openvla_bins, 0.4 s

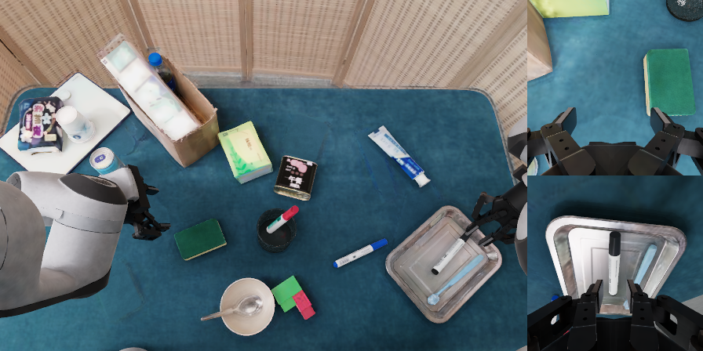R 493 134 798, -39 66 65, 71 66 -25, 28. L -240 78 810, 41 15 90, 39 86 -32, 83. Camera 865, 2 -36 -93

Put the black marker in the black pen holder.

128 129 130 127 128 127 83 128 128 128 128 128 128 251
